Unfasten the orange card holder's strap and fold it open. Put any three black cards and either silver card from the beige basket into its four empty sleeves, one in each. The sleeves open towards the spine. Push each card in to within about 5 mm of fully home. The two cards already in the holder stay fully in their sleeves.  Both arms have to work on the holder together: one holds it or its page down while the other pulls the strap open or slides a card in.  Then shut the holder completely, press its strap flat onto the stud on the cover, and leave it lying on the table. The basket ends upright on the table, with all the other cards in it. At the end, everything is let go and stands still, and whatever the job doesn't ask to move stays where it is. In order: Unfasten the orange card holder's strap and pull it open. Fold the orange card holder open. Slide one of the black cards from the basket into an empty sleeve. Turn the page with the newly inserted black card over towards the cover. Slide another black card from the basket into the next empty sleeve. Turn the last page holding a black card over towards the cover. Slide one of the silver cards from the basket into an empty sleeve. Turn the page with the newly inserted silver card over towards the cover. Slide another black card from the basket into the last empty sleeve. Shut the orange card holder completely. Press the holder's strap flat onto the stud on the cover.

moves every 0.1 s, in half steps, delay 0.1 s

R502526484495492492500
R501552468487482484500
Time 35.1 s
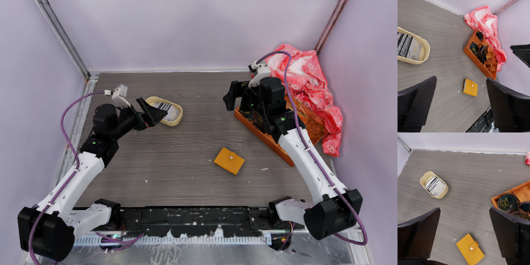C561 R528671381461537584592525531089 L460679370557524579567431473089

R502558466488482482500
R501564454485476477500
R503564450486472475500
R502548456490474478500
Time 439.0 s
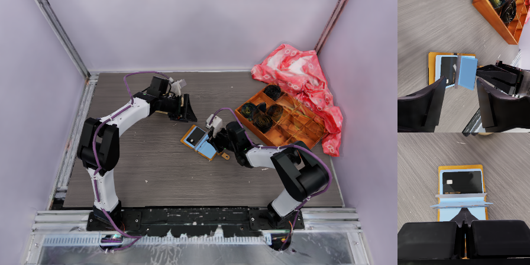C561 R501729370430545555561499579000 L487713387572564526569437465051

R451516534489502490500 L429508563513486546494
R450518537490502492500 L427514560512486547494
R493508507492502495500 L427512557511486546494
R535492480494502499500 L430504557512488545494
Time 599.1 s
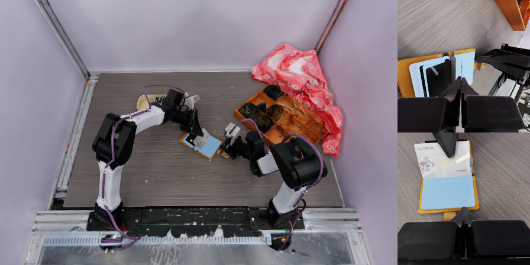C561 R517738365426536556561500580000 L500730375578562506560428465001

R502508496 L502526499
R502508496 L501526497
R502508496 L500526496
R501508497 L498528494
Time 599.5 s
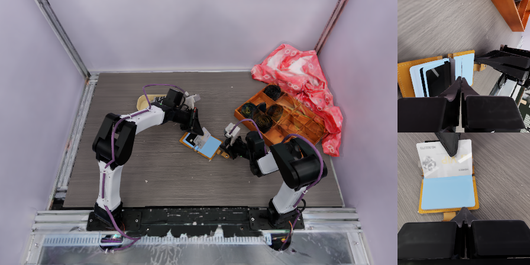C561 R517738365426536556561500580000 L500730375579561507559428464001

R501508497 L497528492495500503500
R501508497 L497528492495500503500
R502508496 L497528492495500503500
R502508496 L496528491493500504500
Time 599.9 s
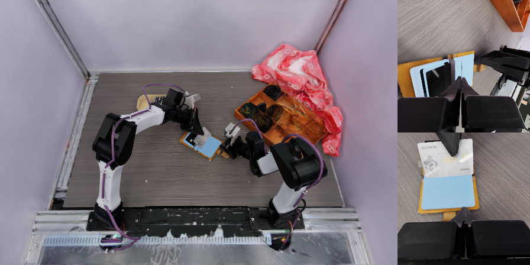C561 R517738365426536556561500580000 L500730376579561507559428464001

R502508496 L496524491493500504500
R502508496 L497514492
R501508497 L500504496
R501508497
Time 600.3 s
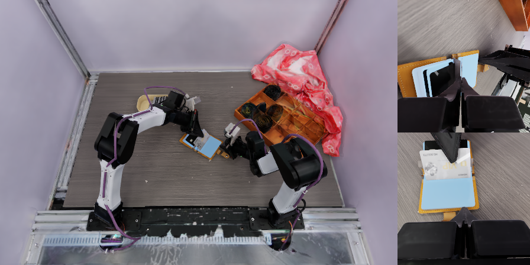C561 R517738365426536556561500580000 L500733375578562506560428465001

R502508496
R501508497
R502508496
R502508496 L496502498
R502508496 L496506498
R501508497 L496510498
R501508497 L497510499
R502508496 L497510499
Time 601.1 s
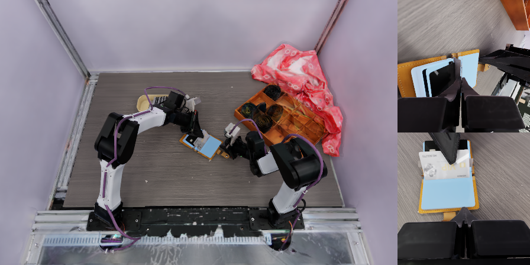C561 R517738365426536556561500580000 L500733374578562505560428466000

R501506497 L497508499
R502508496 L497510499
R502508496 L497508499
R502508496 L497508499
R501508497 L497508499
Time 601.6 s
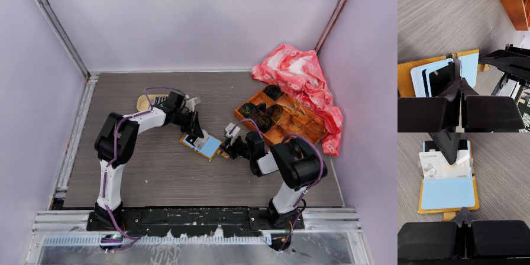C561 R517738365426536556561500580000 L500733374579562505559427466000

R502508496 L496508500
R502508496 L496508500
R502508496 L496508500
R501508497 L496508500
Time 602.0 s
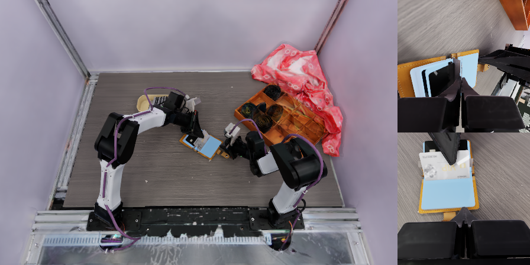C561 R517738365426536556561500580000 L500734374579561505559427465000

R502508496 L496508500
R502508496 L496508500
R502508496 L496506500
R502508496 L499508498
R501508497 L501508497
R502508496 L502510496500500500500
R502508496 L504510495499498498500
R502508496 L506510494495498496500
R502508496 L506510494492498495500
R501508497 L506510494491500494500
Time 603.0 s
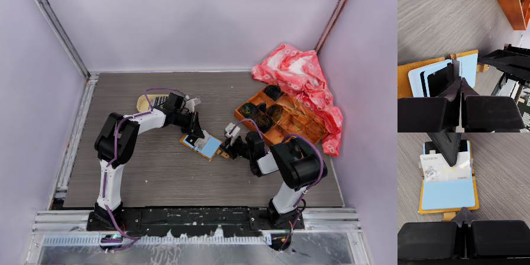C561 R517738365426536556561500580000 L501734374580559506557426465000

R502508496 L506512494490500492500
R502508496 L504512495491500494500
R502508496 L501512494492500495500
R502508496 L500510496494500499500
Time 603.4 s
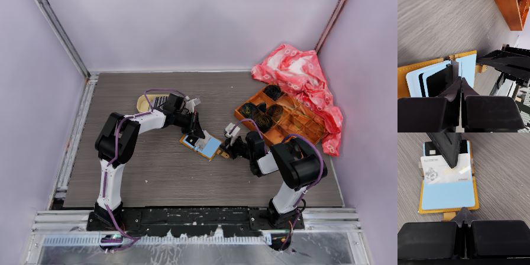C561 R517738365426536556561500580000 L502734374582557505555423467000

R502508496 L500510496
R502508496 L500510496
R502508496 L500510496
R502508496 L498508497
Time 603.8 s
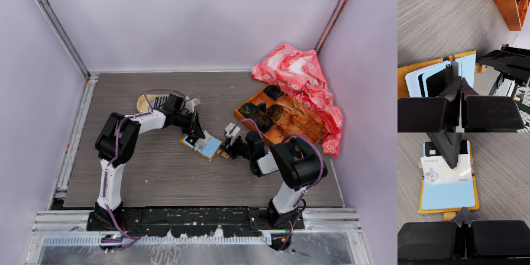C561 R517738365426536556561500580000 L502734373583556504554423467000

R502508496 L498508497
R502508496 L498508497
R502508496 L498508497
R502508496 L498508497
R502508496 L498508497
R502508496 L498506497
R502508496 L498506497
R502508496 L498506497
R502508496 L498506497
R502508496 L498506497
R502508496 L499506498
R502508496 L499506498
R502508496 L499504498
R502508496 L499504498
R502508496 L499504498
R502508496 L499504498
R502508496 L499504498
R502508496 L499504498
R502508496 L499504498
R502508496 L501504497496500498500
R502508496 L501504494494500494500
R502508496 L503506493492500491500
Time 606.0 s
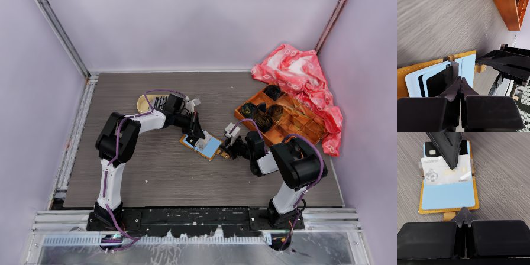C561 R517738366426536556561500580000 L502734373584555503553421468000

R502508496 L503506491490500492500
R502508496 L505506490491500489500
R502508496 L507506488491500489500
R502508496 L505504492493500493500
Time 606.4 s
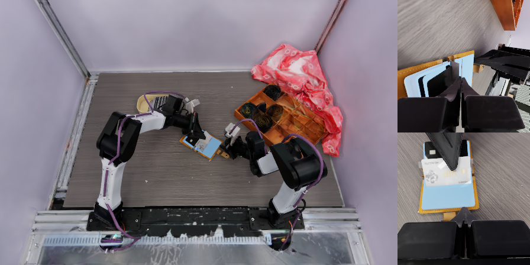C561 R517738366426536556561500580000 L503735373586551501549418471000

R502508496 L503504493495500496500
R502508496 L501502494
R502508496 L500502496
R502508496 L501502497
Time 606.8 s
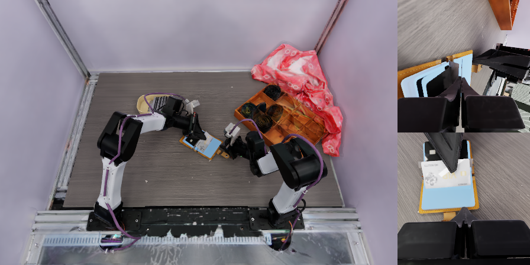C561 R517738366426536556561500580000 L503735372587549500547416473000

R502508496
R502508496
R502508496
R502508496
R502508496
R502508496
R502508496
R502508496
R502508496 L498494501502500503500
R502508496 L497488502503500505500
R502508496 L494480506508500512500
R502508496 L489472509511500517500
R502508496 L483468514514500522500
